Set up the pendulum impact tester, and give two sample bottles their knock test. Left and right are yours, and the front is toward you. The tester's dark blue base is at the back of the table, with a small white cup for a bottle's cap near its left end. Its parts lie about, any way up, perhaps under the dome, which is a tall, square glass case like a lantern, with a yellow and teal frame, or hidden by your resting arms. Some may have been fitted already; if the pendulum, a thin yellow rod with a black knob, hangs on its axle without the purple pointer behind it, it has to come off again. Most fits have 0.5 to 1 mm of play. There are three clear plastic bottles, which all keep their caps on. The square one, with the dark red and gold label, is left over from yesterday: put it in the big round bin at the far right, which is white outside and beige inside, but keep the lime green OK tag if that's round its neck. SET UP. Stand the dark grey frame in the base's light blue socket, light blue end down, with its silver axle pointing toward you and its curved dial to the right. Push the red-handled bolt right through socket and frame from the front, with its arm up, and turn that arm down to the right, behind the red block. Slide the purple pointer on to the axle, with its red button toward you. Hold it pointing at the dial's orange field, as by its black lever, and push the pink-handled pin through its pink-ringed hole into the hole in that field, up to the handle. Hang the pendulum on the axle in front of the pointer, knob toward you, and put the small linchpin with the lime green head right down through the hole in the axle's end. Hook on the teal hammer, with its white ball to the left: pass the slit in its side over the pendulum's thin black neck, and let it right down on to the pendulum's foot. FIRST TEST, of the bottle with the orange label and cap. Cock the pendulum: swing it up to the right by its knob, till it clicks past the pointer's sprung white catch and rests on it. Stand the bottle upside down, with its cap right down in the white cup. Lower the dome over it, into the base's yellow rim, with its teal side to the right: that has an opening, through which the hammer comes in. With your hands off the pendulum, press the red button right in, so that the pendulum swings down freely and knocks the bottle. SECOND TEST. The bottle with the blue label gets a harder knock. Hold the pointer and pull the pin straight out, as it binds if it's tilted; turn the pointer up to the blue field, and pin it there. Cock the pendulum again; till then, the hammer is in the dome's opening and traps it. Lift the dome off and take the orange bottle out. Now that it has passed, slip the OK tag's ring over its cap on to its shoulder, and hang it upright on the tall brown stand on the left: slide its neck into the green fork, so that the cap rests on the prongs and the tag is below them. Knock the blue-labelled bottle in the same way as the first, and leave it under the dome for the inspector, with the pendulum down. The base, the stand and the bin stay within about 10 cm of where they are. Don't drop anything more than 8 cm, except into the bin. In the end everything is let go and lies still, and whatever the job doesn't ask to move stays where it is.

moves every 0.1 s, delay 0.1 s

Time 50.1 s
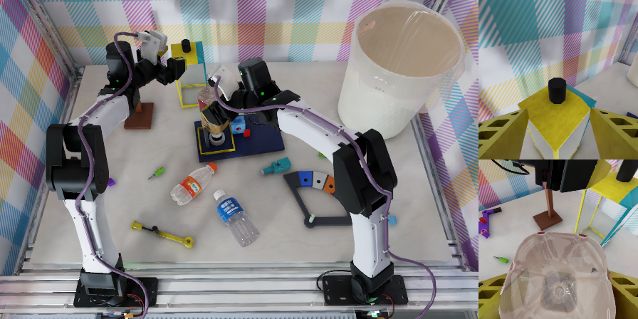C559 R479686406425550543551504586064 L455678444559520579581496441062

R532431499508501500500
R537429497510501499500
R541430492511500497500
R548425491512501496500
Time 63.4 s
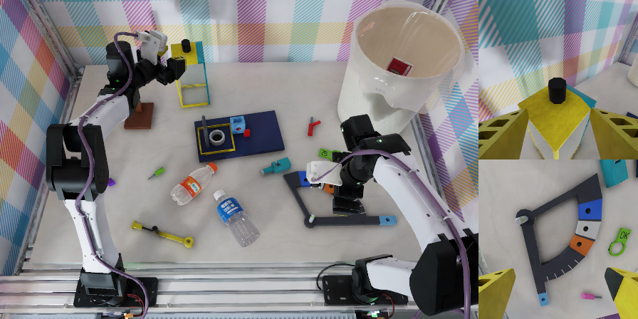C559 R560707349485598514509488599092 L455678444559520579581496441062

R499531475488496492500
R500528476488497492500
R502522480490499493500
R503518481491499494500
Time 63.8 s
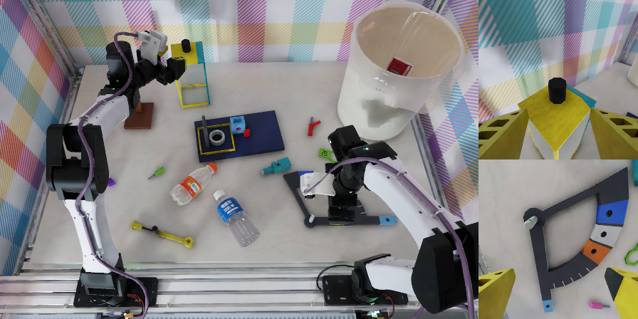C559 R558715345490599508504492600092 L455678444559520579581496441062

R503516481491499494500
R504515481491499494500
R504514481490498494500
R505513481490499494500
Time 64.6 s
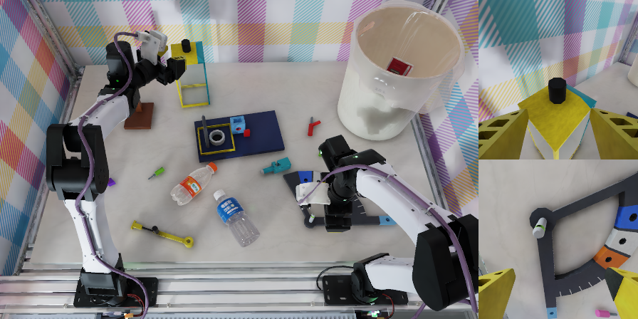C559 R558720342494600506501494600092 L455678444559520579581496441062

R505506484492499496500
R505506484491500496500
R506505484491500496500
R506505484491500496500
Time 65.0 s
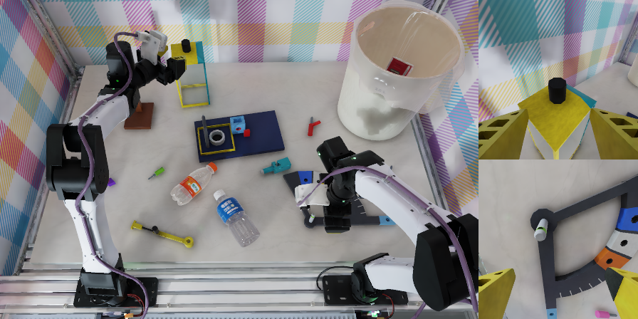C559 R558721342495600505500495600092 L455678444559520579581496441062

R506504485492500497500
R505503485493500497500
R504502487494500498500
R503501490495500498500
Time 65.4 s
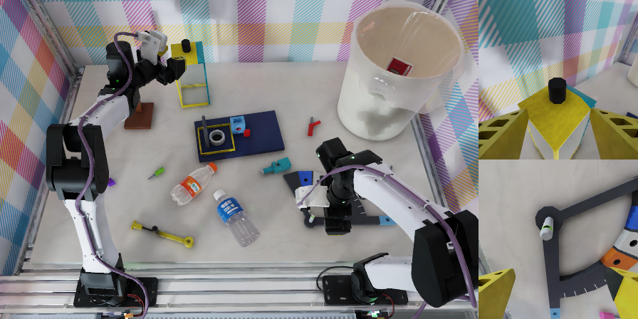C559 R559722340497600501500499600092 L455678444559520579581496441062

R502500494497500499500
R501500498
hold
hold
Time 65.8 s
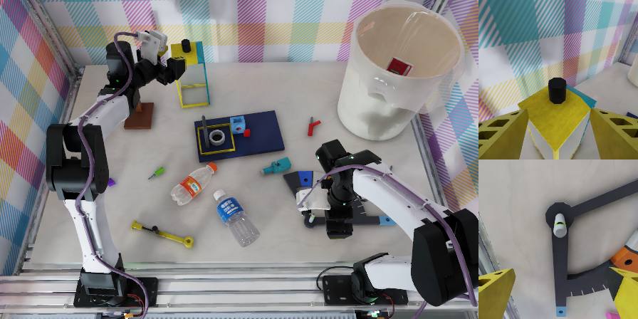C559 R559722338498600498500502600092 L455678444559520579581496441062

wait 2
R499508502501499500494
R500516502501499500494
R499523503502499500488
R498522507504499500488
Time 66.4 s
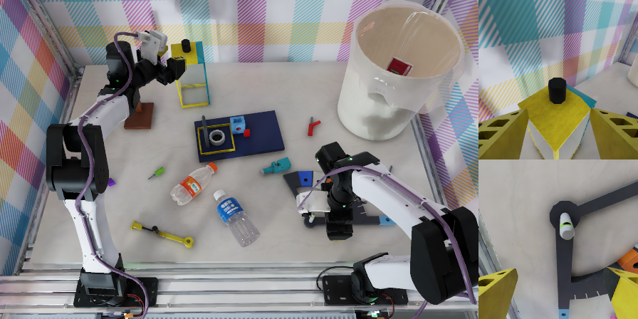C559 R560726336499600494500506600083 L455678444559520579581496441062

R496515511506499501488
R495512513506499502488
R495511513506499502488
R496512511505500501488
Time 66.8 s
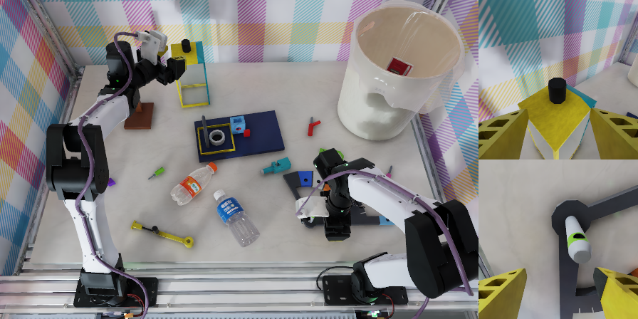C559 R560730336500600495500505600064 L455678444559520579581496441062

R497508510505500501488
R497507510505500501493
R497508510505500502500
R497510509504500502500
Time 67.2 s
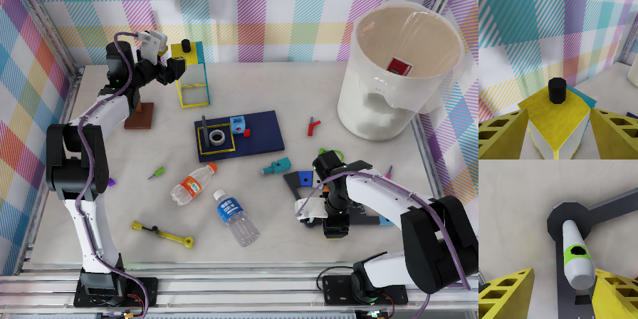C559 R560733337500600496500504600053 L455678444559520579581496441062

R497510508504500501500
R497506509504500501500
R497503509504500502500
R497502509504500502500
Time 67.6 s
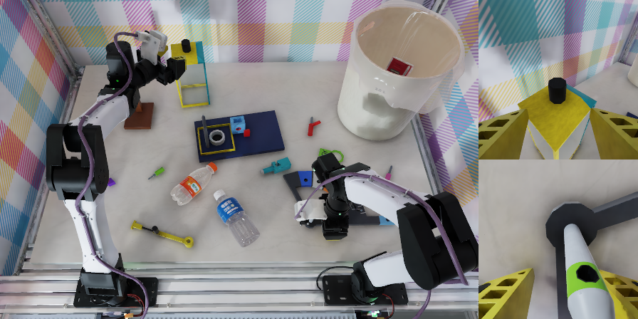C559 R560734336500600495500505600053 L455678444559520579581496441062

R497502509504500502500
R497502509504500502500
R497502509504500502500
R497502509504500502500
R497502509504500502500
R497502509504500502500
R496502509504499502500
R496502509504499502500
R497502509504500502500
R497502509504500502500
R497493509504500502500
R497484509504500502500
R496475509504500502500
R496465509504500502500
R497462508504500502500
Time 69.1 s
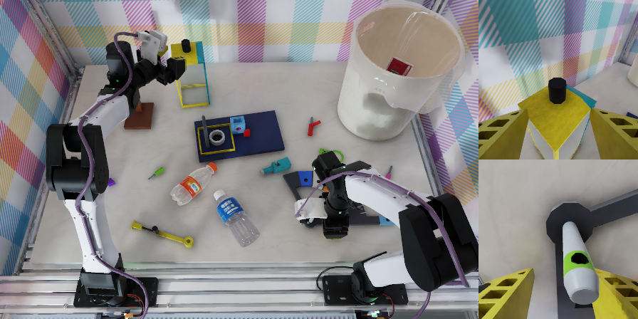C559 R560730338499600497500503600053 L455678444559520579581496441062

R498464503
R500475500
R500484499
R500490501
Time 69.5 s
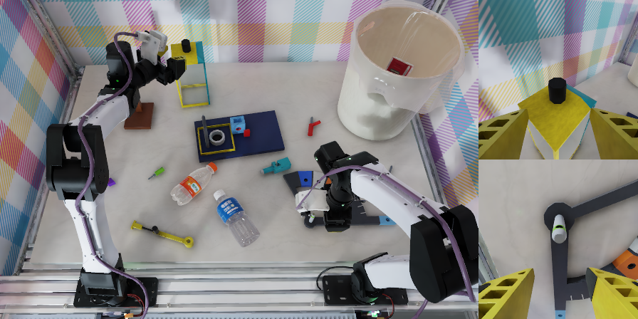C559 R560724338499600497500503600053 L455678444559520579581496441062

R498491503
R497491506504500501500
R497491507504500501500
R497492506504500501500
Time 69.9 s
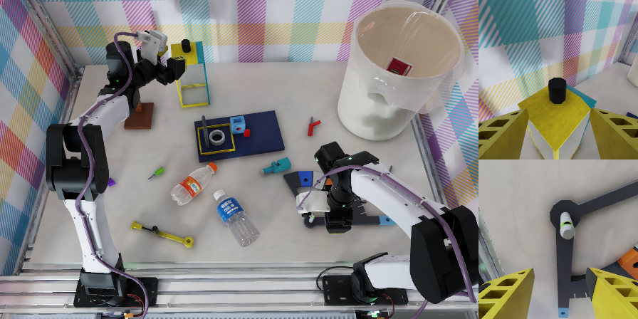C559 R560723337499600497500503600053 L455678444559520579581496441062

R498494505503500501500
R500498502
hold
hold
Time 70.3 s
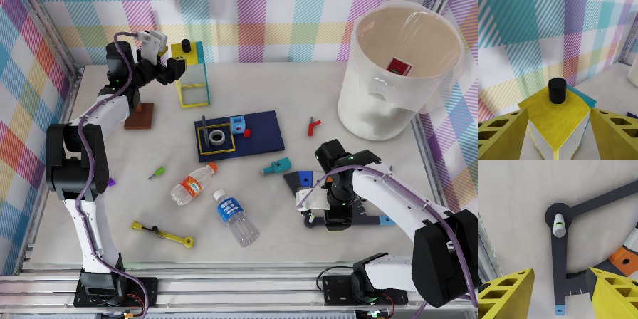C559 R559721338499600499500501600053 L455678444559520579581496441062

hold
R500509501
R500517501
R500524501
R500529500
R500525501
R499523503
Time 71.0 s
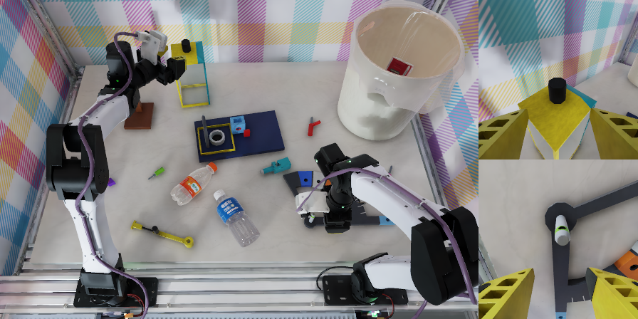C559 R560726338499600498500502600053 L455678444559520579581496441062

R499521504
R500521502
R501518501
R501517500
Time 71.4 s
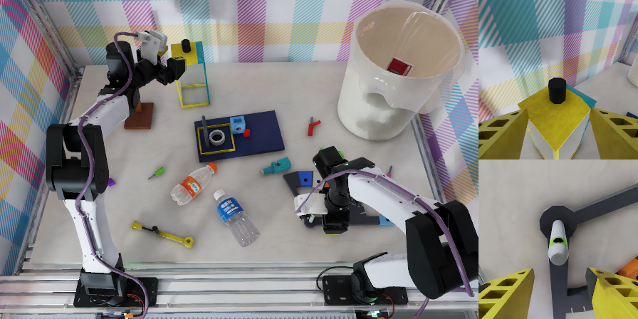C559 R559729339499600499500501600053 L455678444559520579581496441062

R501517500
R501519499
R501519499
R501516499
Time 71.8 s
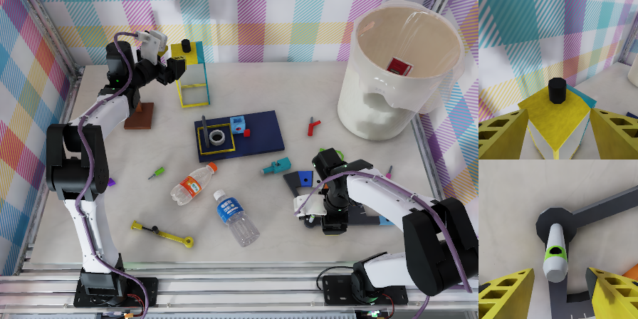C559 R559732339498600500500500600053 L455678444559520579581496441062

R501513499
R501511499
R502511498
R502509498
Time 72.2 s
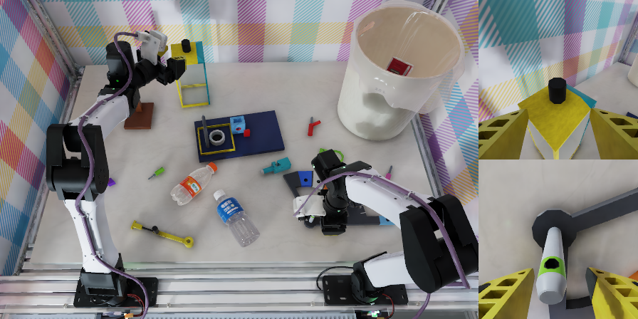C559 R559734339499600499500501600053 L455678444559520579581496441062

R501505499
R500502500
hold
hold
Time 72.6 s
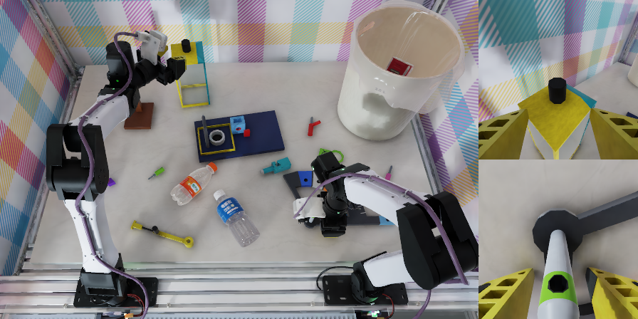C559 R559735339499600499500501600053 L455678444559520579581496441062

R500501500500499500460
R500501500500499500460
R500501498499500500468
R501498498499500500479
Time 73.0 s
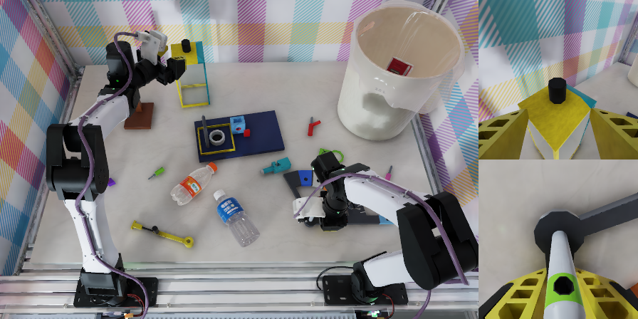C559 R559735339498600500500500600022 L455678444559520579581496441062

R501498498499500500479
R501498498499500500479
R500498498
R501498498
R501498498
R500498498
R500498498
R501498498
R501498498
R501498498
R501498498
R501498498
R501498498
R501498499
R501498499
R501498499
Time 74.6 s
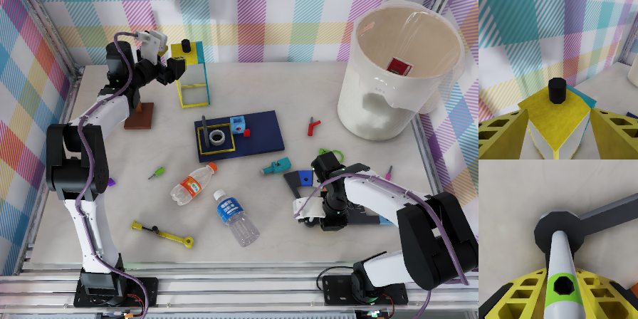C559 R559735339498600500499500600022 L455678444558520579581496441062

hold
hold
hold
hold
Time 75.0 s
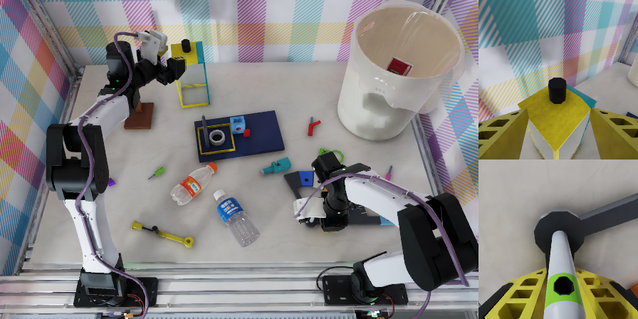C559 R560734338499600499500501600022 L455678444558520579581496441062

hold
R499489502 L498492492501500499500
R499479502 L495483484
R498469505 L491470469502501498500
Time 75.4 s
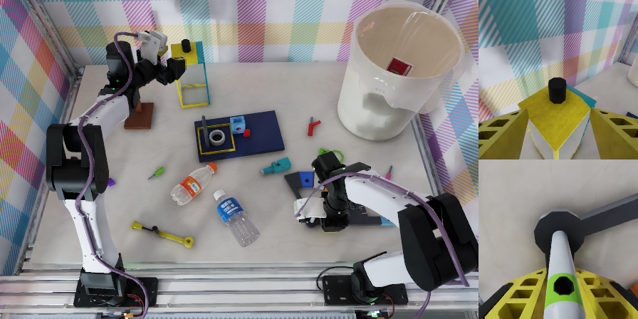C559 R560732337500600497500503600022 L455680443558521578581495441062

R496463509505500501490 L487452455504501496500
R493469518509502501490 L485444449506502495500
R490477523512504501490 L486447449506504494500
R489483530514507500490 L488461452504505494500
